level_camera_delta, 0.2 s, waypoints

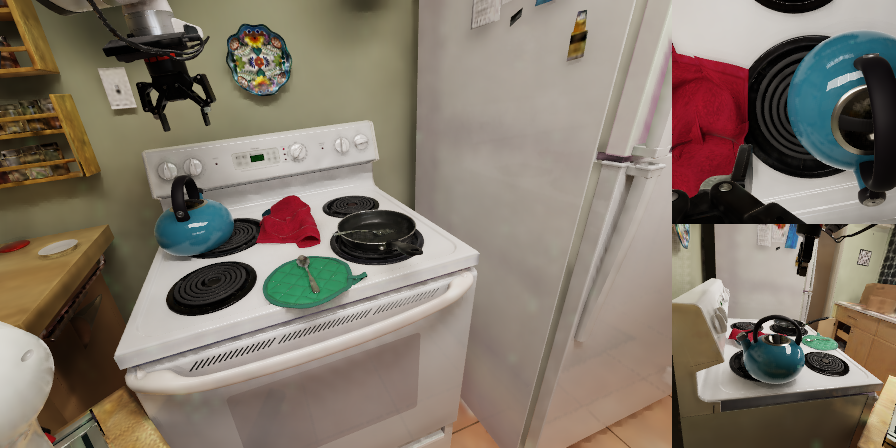R -343 71 720, 4 100 3, -100 4 -5, 89. Camera 394, -4 43 90, 100 9 0

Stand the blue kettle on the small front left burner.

R452495512496479504501
